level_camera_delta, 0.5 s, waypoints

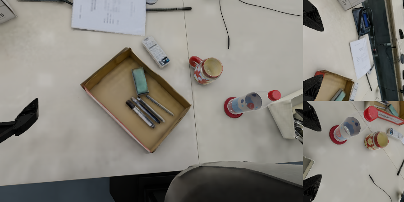R 588 536 128, -46 82 33, 62 4 78, 92. L -255 479 112, 27 56 78, 94 1 -33, 92. Camera 706, 14 97 19, 99 -15 0

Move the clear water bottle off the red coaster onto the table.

R447516480512466518500
